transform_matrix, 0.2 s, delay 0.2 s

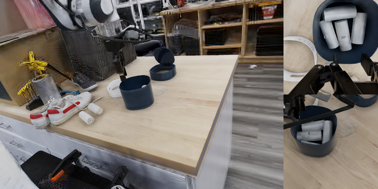R 536 69 134, 2 -2 -100, -87 -50 0, 45. Camera -29 -405 423, 72 52 -47, 48 -85 -20
matrix: 0.497 -0.868 0.015 0.536 -0.868 -0.497 -0.017 0.069 0.022 -0.005 -1.000 0.134; gripper: 0.045

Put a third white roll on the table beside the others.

matrix: 0.621 -0.784 -0.010 0.548 -0.784 -0.621 -0.014 0.049 0.005 0.016 -1.000 0.131; gripper: 0.044
